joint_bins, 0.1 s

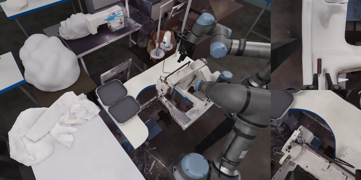R joints -56 -88 -98 -69 91 -1, 520 -111 448, 21 15 -97, 57 -82 -1, 87. L joints -145 -121 -105 -44 90 -145, 227 -251 115, 0 0 -100, 100 0 0, 13. Camera 66 626 1201, 46 -35 -81, -62 -79 -1

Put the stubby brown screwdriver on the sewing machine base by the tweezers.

128 128 128 128 128 128 254 128 129 128 127 128 128 38
